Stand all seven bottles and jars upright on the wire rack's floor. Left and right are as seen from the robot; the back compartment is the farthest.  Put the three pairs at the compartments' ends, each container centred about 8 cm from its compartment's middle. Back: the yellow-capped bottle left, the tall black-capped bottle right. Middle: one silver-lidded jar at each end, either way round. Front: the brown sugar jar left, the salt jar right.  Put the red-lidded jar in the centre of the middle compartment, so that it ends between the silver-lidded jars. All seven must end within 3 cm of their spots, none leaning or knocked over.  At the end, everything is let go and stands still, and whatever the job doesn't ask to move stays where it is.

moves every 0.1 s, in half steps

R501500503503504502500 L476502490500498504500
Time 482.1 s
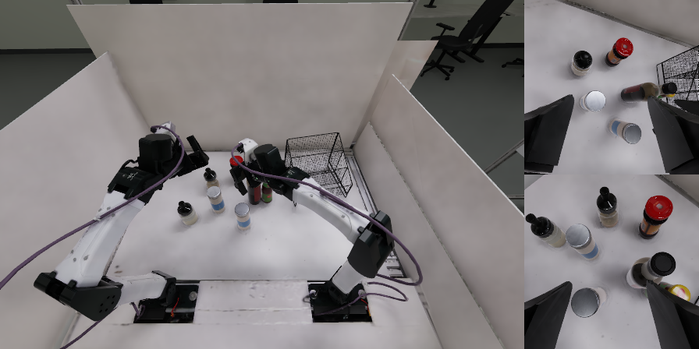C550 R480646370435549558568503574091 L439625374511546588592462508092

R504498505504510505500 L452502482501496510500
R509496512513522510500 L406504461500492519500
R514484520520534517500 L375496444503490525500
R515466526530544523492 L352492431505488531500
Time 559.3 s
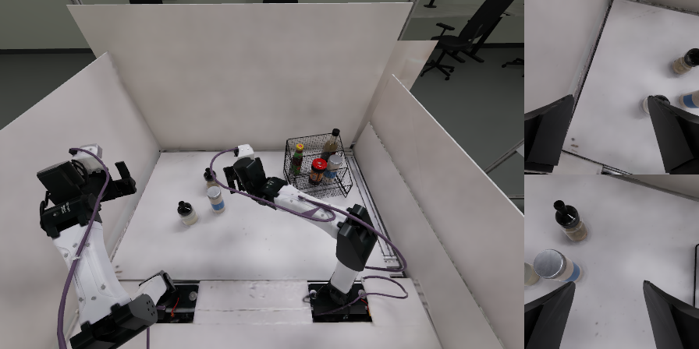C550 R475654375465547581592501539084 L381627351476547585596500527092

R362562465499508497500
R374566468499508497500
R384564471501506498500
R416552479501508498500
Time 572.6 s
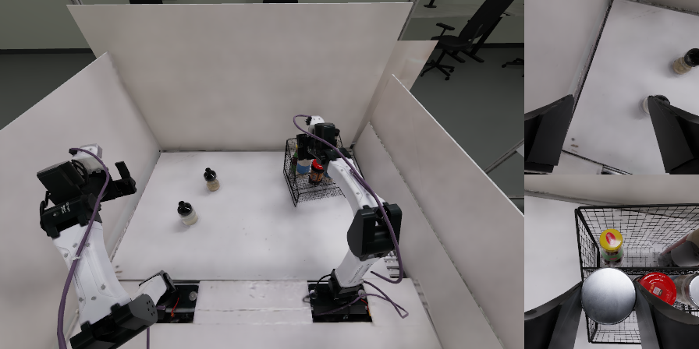C550 R542650408482552584598501520058 L381627351476547585596500527092

R499538497512498503490
R500538500511498502490
R499532502511498502490
R498522503511498502490
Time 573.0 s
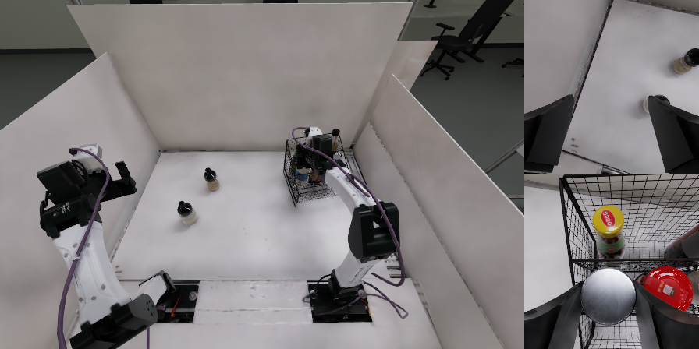C550 R542661407483552584598501520058 L381627351476547585596500527092

R496514502511496502490
R496504502511496502490
R496502502511496502490
R498498503509498501490
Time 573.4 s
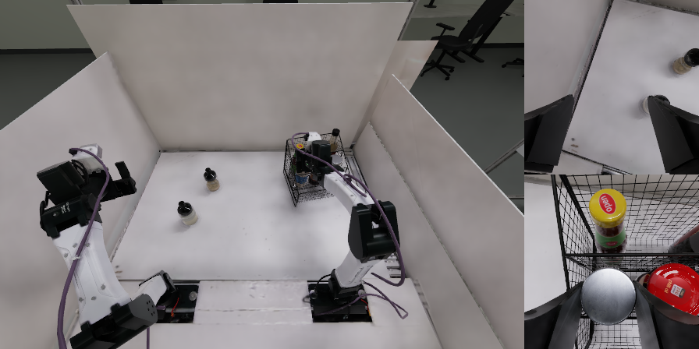C550 R542666406482551584598501521058 L381627351476547585596500527092

R498498503509498501490
R498498503509498501490
R498502503507498500490
R498504503506498501490
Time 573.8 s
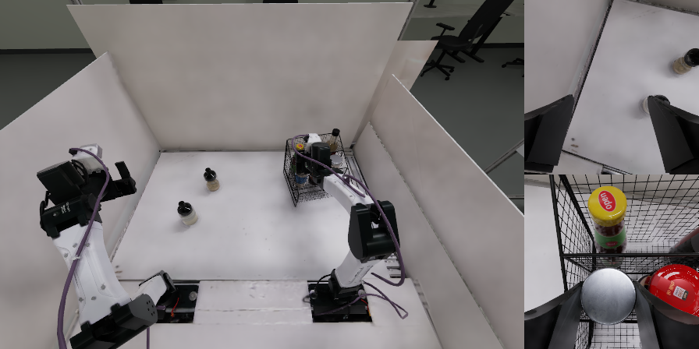C550 R542667407482548586598501521058 L381627351476547585596500527092

R497506501
R498506499
R498506496
R499506495
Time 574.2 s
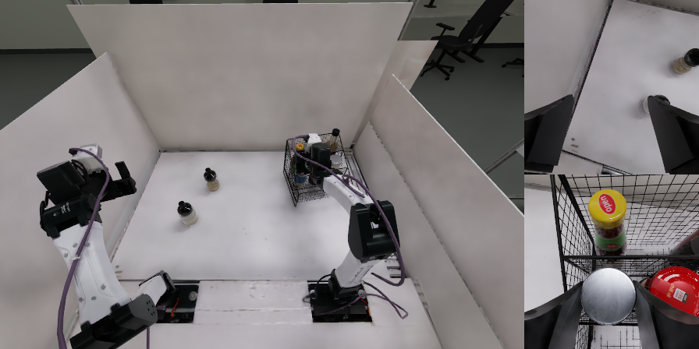C550 R542667407482547587598500521058 L381627351476547585596500527092

R499506495
R499506495
R499508495
R499506495
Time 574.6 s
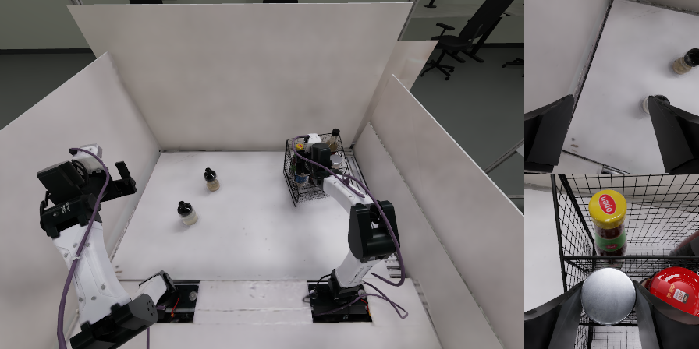C550 R542667408481546587598500521058 L381627351476547585596500527092

R499506495
R500506496
R500506496
R500506496
R500506496
R500506496
R500506496497500498514
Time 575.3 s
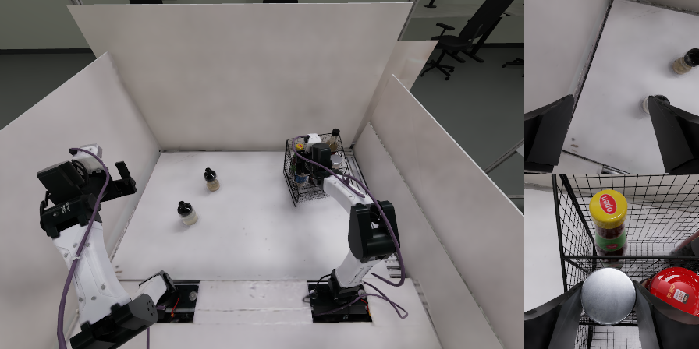C550 R542667407481546587598501521058 L381627351476547585596500527092

R500506496497500498509
R500506496497500498508
R500508496
R501510498
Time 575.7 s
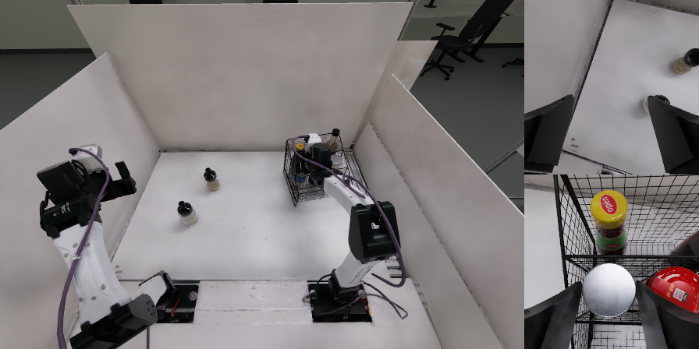C550 R542667407481546587598501522066 L381627351476547585596500527092

R501510498
R504484490
R506460483
R499432467
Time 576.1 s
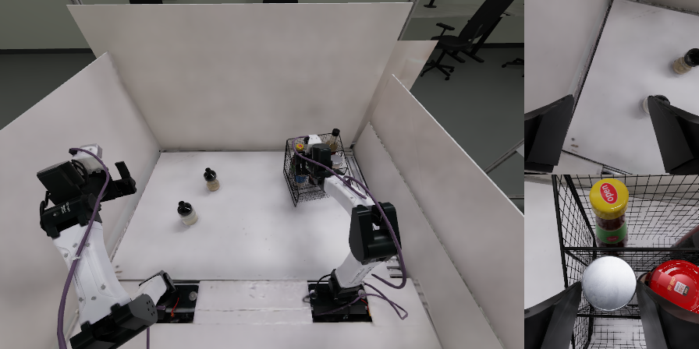C550 R542667405481549585598500522066 L381627351476547585596500527092

R488406458504500500500
R447408456506496501500
R407426453506494501500
R367452449503492502500
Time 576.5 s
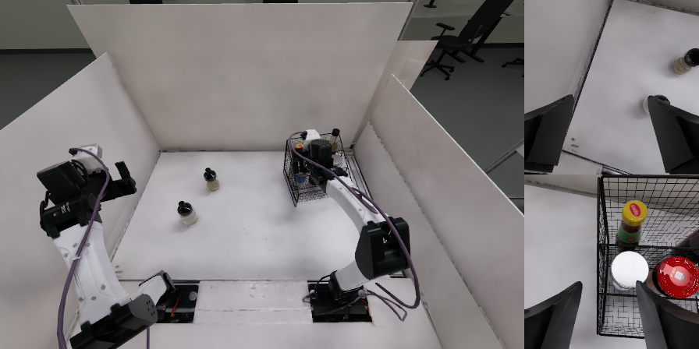C550 R534654397476546585596499527066 L381627351476547585596500527092

R354470448499494502500
R354474451501498503500
R357468455504500505500
R357480457504502505507
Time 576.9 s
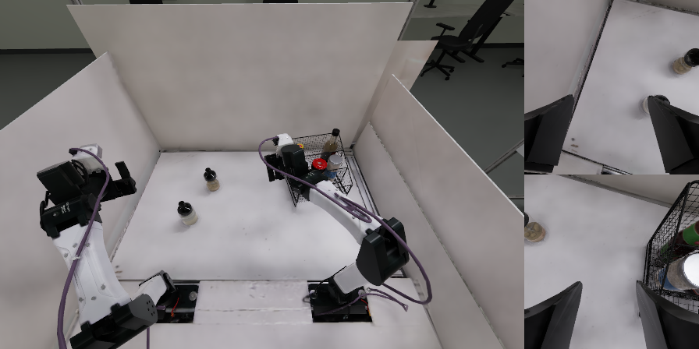C550 R508650386467546583593499537067 L381627351476547585596500527092

R356498459502504504507
R354516462501504503510
R352524461500504500506
R351520463502504501509
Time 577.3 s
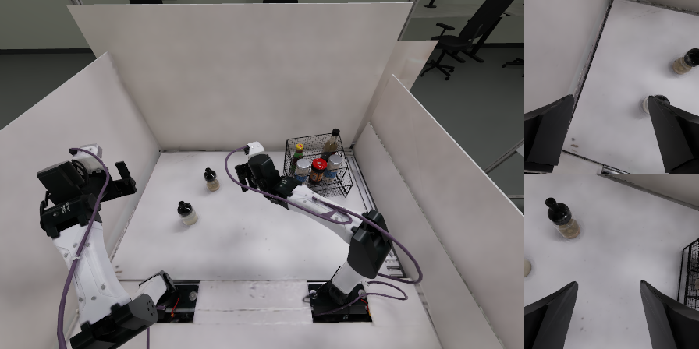C550 R483652376461546580590498544077 L381627351476547585596500527092

R349512464504504505506
R348510461504504505508
R346514460504504505505
R347522458502504504507
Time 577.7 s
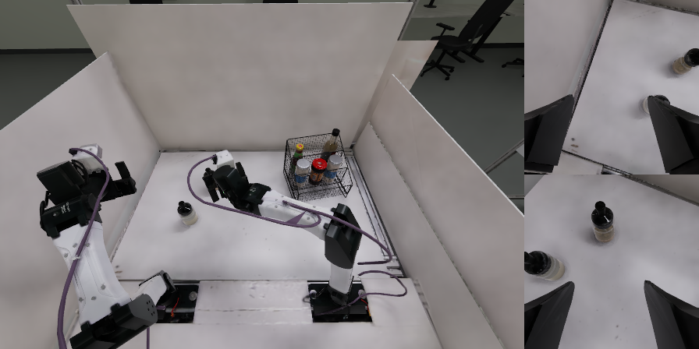C550 R458653368456543579587499549086 L381627351476547585596500527092

R348534456502502504500
R354552455502502501500
R356564456502502501500
R368574459502502501500
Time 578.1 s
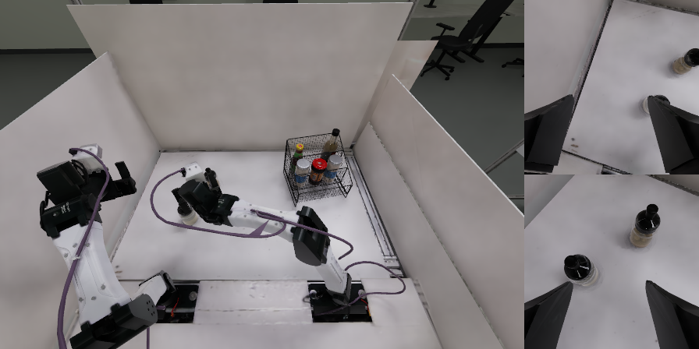C550 R433659359451542577584499554089 L381627351476547585596500527092

R379576464502502501500
R412564475
R435546484502506501500
R466526494502508501500
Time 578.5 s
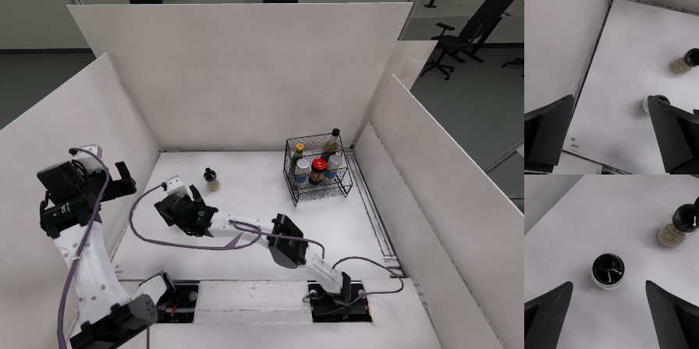C550 R419667354449542575583498556089 L381627351476547585596500527092

R483514501502508501500
R493510503501508503500
R493514503502508501500
R495518501500508500500
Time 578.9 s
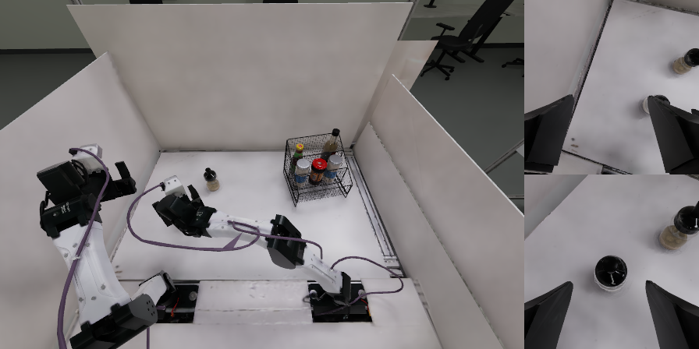C550 R419667354449541576583499556089 L381627351476547585596500527092

R495516501500508500500
R495518501500506500500
R497516498
R498510496
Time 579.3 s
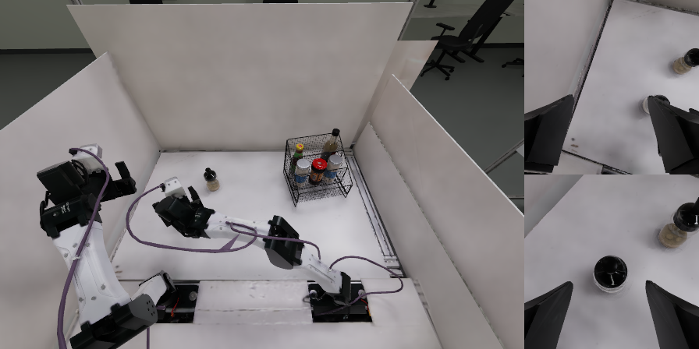C550 R418669354452541577584498554089 L381627351476547585596500527092

hold
hold
hold
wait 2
R491500518
